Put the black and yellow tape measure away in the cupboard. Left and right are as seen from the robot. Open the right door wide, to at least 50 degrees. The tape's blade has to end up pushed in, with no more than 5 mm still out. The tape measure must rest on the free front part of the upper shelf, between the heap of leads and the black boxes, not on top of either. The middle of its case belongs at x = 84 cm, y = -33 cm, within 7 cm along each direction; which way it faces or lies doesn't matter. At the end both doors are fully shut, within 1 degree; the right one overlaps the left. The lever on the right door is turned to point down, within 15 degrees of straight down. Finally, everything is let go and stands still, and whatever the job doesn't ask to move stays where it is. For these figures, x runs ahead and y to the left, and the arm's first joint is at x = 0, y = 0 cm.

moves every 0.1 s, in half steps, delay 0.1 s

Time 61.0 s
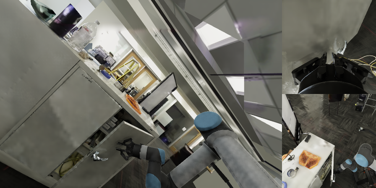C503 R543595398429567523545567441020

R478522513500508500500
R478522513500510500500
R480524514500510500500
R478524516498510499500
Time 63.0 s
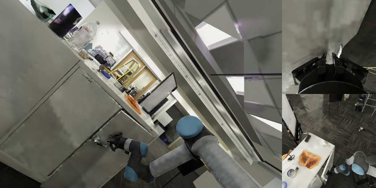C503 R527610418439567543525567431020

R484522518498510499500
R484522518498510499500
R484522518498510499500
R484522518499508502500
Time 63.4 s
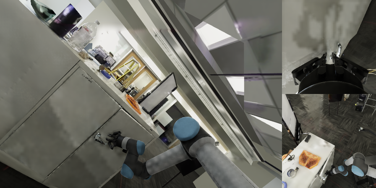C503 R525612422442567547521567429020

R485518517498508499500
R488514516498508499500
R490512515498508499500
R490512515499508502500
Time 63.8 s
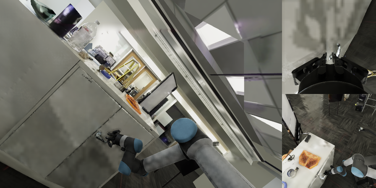C503 R523614427445567550517567428020

R489512512499506502500
R491512511498506499500
R491512508498506499500
R492510506
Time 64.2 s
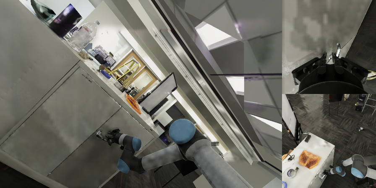C503 R521615430447567552514567427020

R493510502
R497510497
R498510493
R498510493500502500520
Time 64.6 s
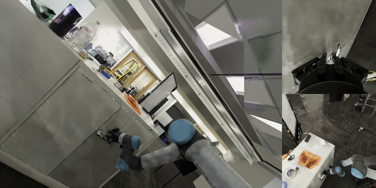C503 R521615432448567553513567427020

R498508493500502500520
R500506494500500500518
R500502497500500500507
hold
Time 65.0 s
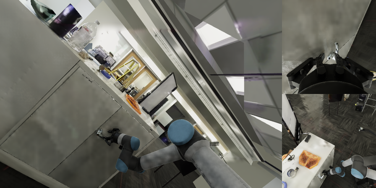C503 R520616431448567553513567427040

hold
hold
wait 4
R501500496496500499500
R501500493493500499500
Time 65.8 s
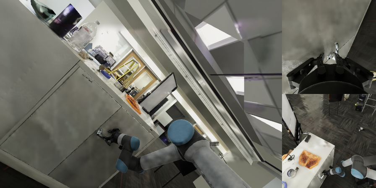C503 R520616430448567553512567427040

R502498491493500499500
R501496493494500500500
R502494494
R500494497496500499500
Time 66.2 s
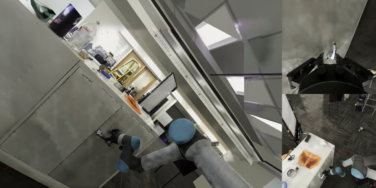C503 R521617428449570550513564424040

R501494498496500499500
R500494497493500499500
R501494496493500499500
R500492497493500499500
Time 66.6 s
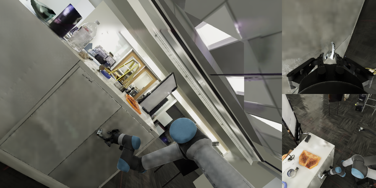C503 R521617427449572548513561422040

R500492497493500499500
R500492497493500499500
R498494499493500499460
R497494500494500500460
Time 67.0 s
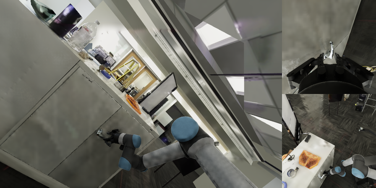C503 R521617426450574544514558419039

R496496502494500500462
R496494502494500500477
R496494502496500499491
R494492500496500499500
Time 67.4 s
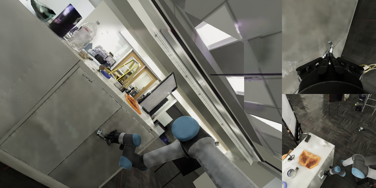C503 R521618426450576541514555417001

R496494502
R496492502
R495492503
R496492502
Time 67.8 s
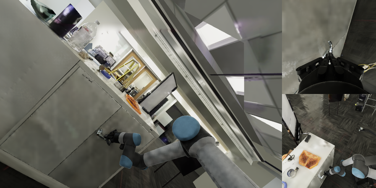C503 R521618426451577540515553417001

R496492502
R497494500
hold
hold
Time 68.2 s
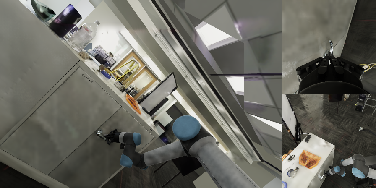C503 R520617426450577540515553417001

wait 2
R502512501
R503524503
R504524501
R507526501
R510530501
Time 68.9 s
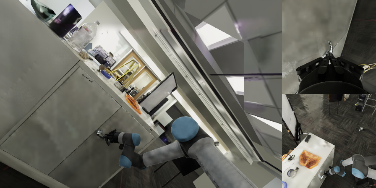C503 R520619426450577540515553417001

R513540501
R514534499
R511536499
R508538499
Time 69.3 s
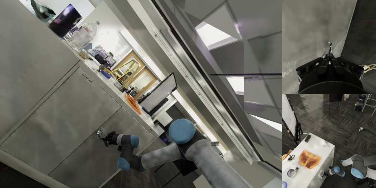C503 R521624426450577540515553417001

R506544500
R506536500
R503534500
R500534497
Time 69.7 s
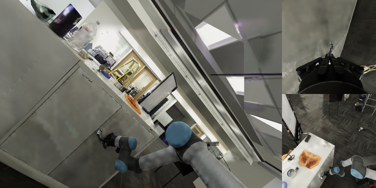C503 R521629427450577540515554417001

R498534496
R500528497
R500526497
R498526496
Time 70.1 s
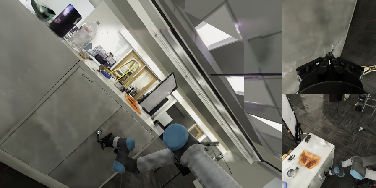C503 R519632427450576540515554417001

R497526495
R498526496
R500524494
R500522494
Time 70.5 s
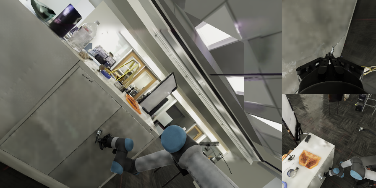C503 R518635427450576541515554417001

R500520494
R498520493
R498518493
R497518492
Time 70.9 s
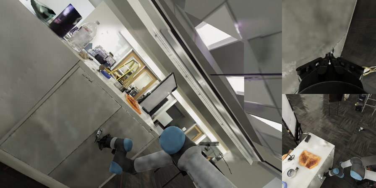C503 R517636427450576541515554417001

R498518493
R498516493
R499516492
R499516492
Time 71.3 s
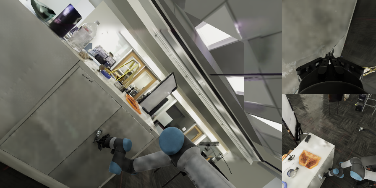C503 R516637427450576541514554417001

R497516492
R497516492
R497516492
R499516492
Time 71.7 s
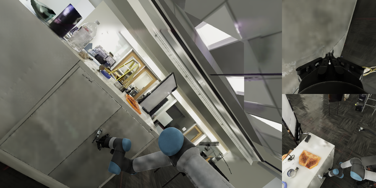C503 R516637426450576541514554417001

R499516492
R499516492
R497516492
R497516492
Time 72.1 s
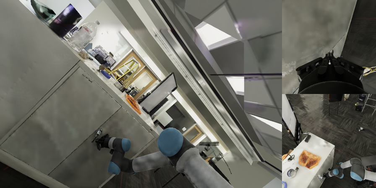C503 R515638426450576541514554417001

R499516492
R501514493
R501512493
R501512493
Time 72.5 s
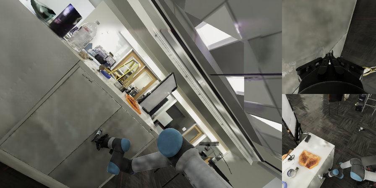C503 R515639426450577541515554417001

R502508494
R503504497
hold
R508496494499500502514
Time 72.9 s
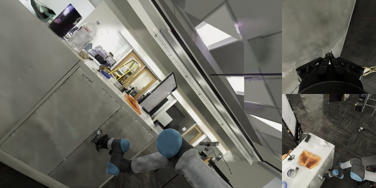C503 R515640425450577540515553417001

R518490486499500502506
R523484483500500500505
R525478487503500500494
R525478490
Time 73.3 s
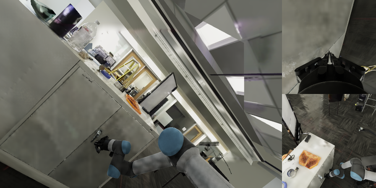C503 R517639422450577539515552416007

R520480496
R515478495500500500532
R512476492500500500532
R515472486502500501530
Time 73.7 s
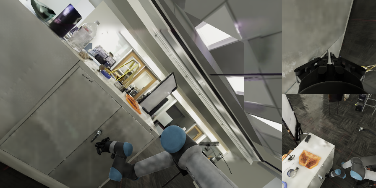C503 R521637419450577539515552416014

R515472486502502501518
R516470485502502501507
R516470485
R515470486
